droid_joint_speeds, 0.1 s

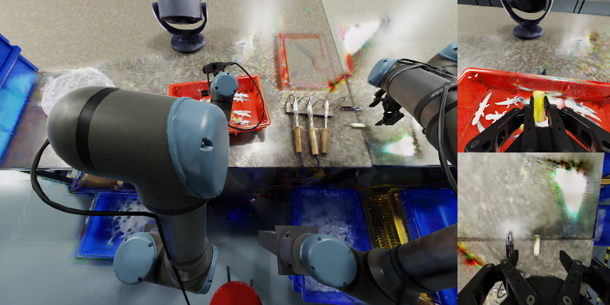R joints -113 -115 -96 -59 92 67, 518 -607 89, 0 0 -100, -100 0 0, 88. L joints -100 -119 -113 -4 107 -22, 653 78 79, 61 18 -77, 29 -96 0, 24. Camera 80 6 753, 37 1 -93, 1 -100 0

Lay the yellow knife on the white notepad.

[0.00, 0.00, 0.00, 0.00, 0.00, 0.00, 0.00, -0.08, -0.11, -0.07, 0.54, 0.21, 0.08, 1.00]
